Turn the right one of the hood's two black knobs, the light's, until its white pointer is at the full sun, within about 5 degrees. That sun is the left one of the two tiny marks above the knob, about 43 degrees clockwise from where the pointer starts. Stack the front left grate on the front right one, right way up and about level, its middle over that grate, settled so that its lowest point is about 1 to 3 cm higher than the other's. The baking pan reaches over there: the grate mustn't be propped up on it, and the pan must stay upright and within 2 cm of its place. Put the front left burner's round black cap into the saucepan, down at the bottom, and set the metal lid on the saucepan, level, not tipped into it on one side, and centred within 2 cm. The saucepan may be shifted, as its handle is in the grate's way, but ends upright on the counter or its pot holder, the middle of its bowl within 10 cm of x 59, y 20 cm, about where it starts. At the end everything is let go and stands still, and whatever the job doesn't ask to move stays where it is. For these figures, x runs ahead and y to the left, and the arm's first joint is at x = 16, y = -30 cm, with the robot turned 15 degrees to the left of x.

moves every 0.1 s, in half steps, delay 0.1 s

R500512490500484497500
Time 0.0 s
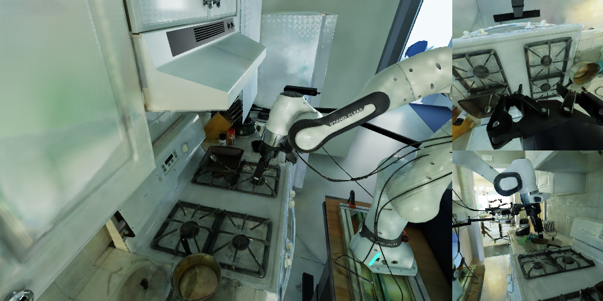C533 R528650423476597499462490408089e649546386

R498524482501468496500
R498536472500454493500
R497542466500448493500
R495544465499446492500
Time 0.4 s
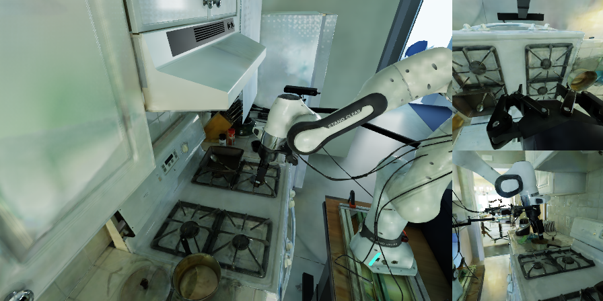C533 R528653420478598498476492403089e647546387

R494542464499446492500
R493540465499446492500
R491538464499444492500
R490536466497444490500
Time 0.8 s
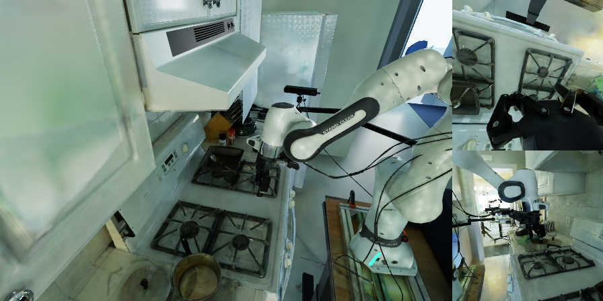C533 R528661415484599494505495400089e641546390

R487536466497444490500
R489536467497444490500
R489536467497444490500
R490534466495446489500
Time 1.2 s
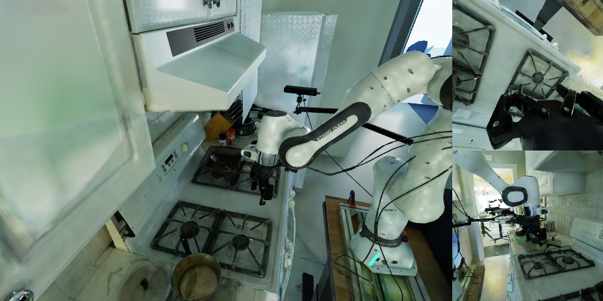C533 R528666411489599492529495404089e636546391

R490534466495446489500
R488534465496446488500
R487534466498444489500
R487536466498444489500
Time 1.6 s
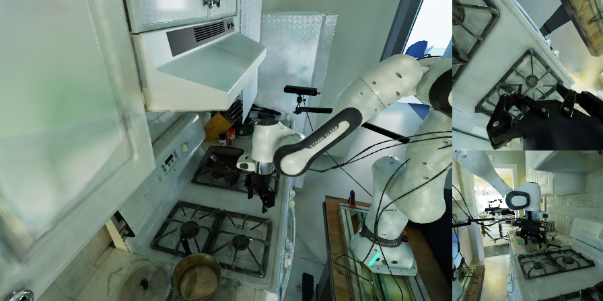C533 R528672406497599490553494415089e630546391

R489536467498444489500
R490536469498444489500
R490536469498444489500
R489536467499444487500
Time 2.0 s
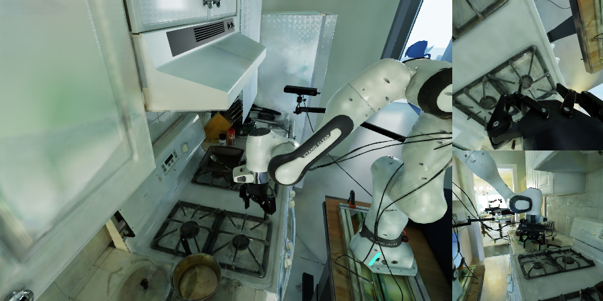C533 R527679400504599490576491435089e621548390

R489536467501444488500
R489538470501442488500
R491540471501442488500
R495556479503454490500
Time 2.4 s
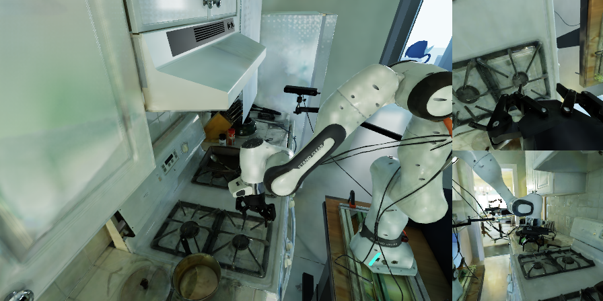C533 R526685396510599492588488455089e615549390

R496572485501466491500
R496576492502476494500
R494572498501484498500
R492564501502488501500
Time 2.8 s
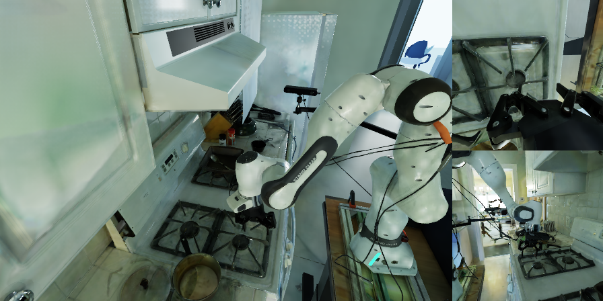C533 R528694393516599494594483469089e607552388

R490542500502492501500
R497526498500494503500
R503514495
R506508495
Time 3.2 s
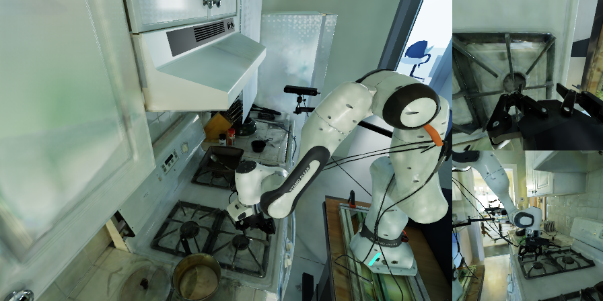C533 R528702393517598495594483471089e602554388

R512508494
R511512495
R508514496
R505516496
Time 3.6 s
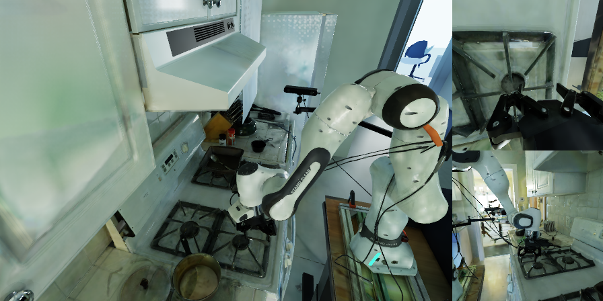C533 R529703392516599496594483471089e601555388

R505520496
R505524496
R503518495
R503514495
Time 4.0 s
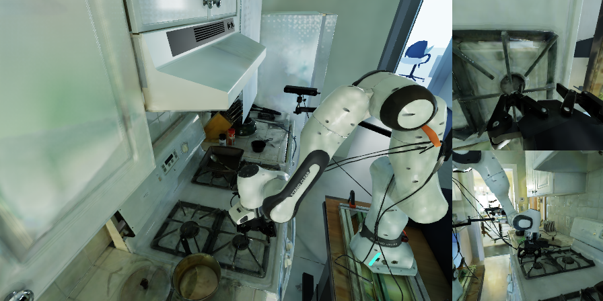C533 R530705393516599496594484471089e600555388

R503506495
R502504497
R501502496
R502502497
R501502496
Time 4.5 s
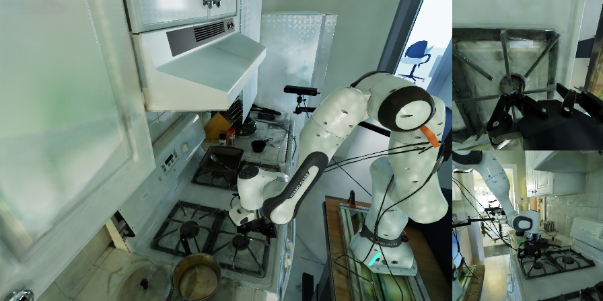C533 R530707392516599496595484472089e599556388

R502500497
R502500497
R502500497
R502498497
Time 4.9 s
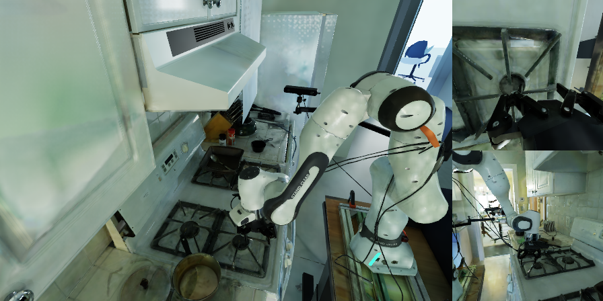C533 R530707392515599496595484473089e599556388

R502498497
hold
hold
hold
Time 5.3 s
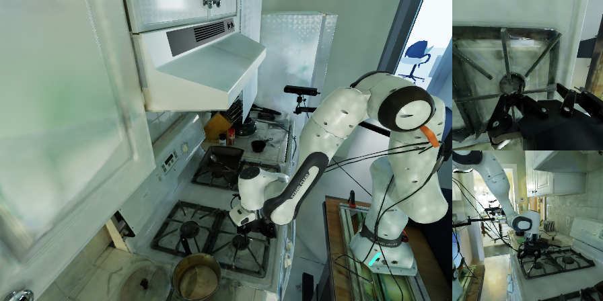C533 R530707392515599496595484473089e599556388

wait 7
R500498500501500498460
R499498502501500498460
R499500502501500498460
R499500502501500498460
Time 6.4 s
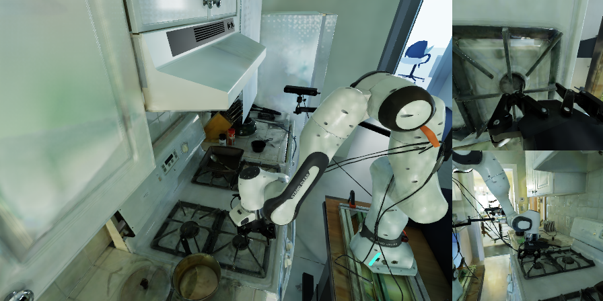C533 R530707392515599496595485473085e600556388

R499498502501500498460
R499494502501500498460
R499474502
R500452503505500496490
R500438503508500496490
R500422503508502496490
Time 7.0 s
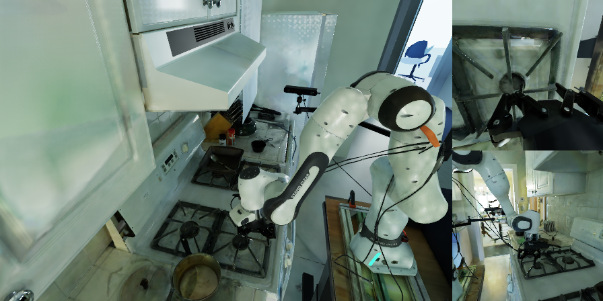C533 R530706392515599496595484473085e600555388

R511426530508502496490
R523432558507500497490
R514442564508500503490
R509448587507500507490
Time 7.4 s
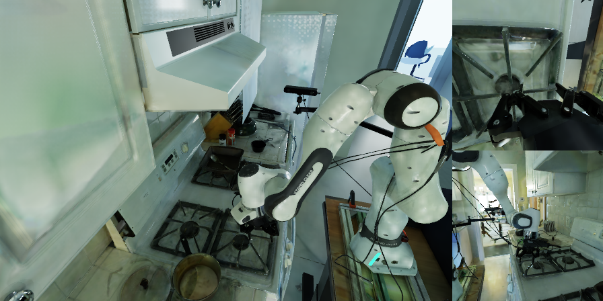C533 R534703393520598496594480473085e603554388

R508450599506500509490
R499450588506498509490
R503436586505496511490
R508422582502494511490
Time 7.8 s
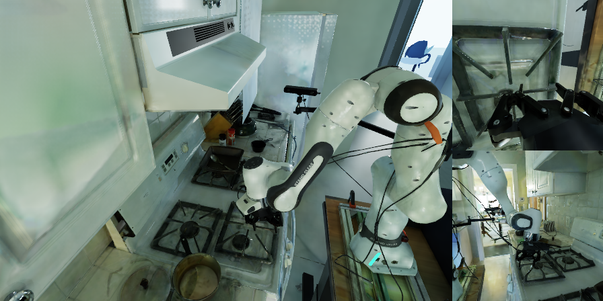C533 R539703404521598497594479472085e606553391

R515410582502494511490
R509414567502496511490
R513410571502496511490
R518408574502494511490
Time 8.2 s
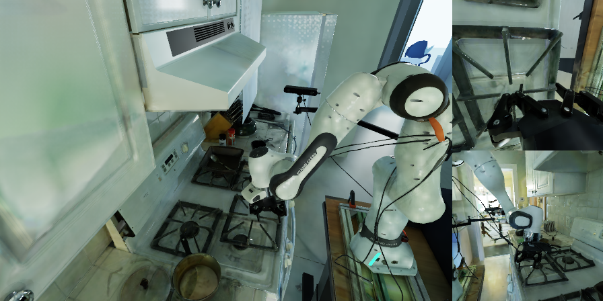C533 R544698412520598495594479473085e613550393

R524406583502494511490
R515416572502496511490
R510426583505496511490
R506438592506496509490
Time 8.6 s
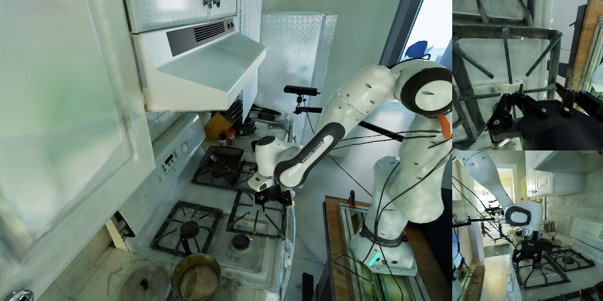C533 R549691420518598493595481475081e621548394

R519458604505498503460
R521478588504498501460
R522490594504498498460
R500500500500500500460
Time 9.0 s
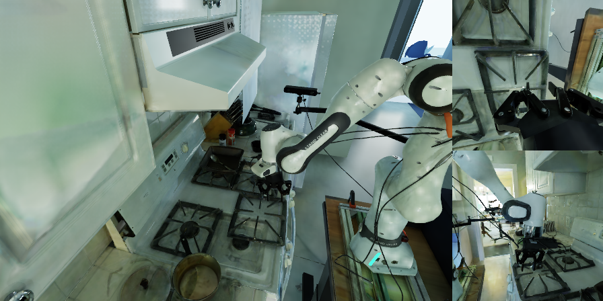C533 R552686431514599493596485476051e627547395

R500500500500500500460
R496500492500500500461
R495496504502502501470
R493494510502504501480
